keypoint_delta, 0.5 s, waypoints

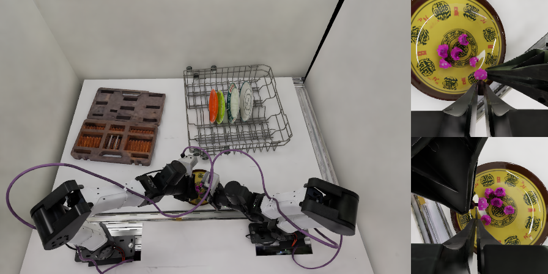R 7 936 317, -82 43 37, 41 0 91, 2. L -25 921 318, 61 73 32, 78 -46 -42, 11. Camera 984, 2 85 53, 100 -2 0

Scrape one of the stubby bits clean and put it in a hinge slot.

R496497505502497511500497502 L500500500491506505507496496
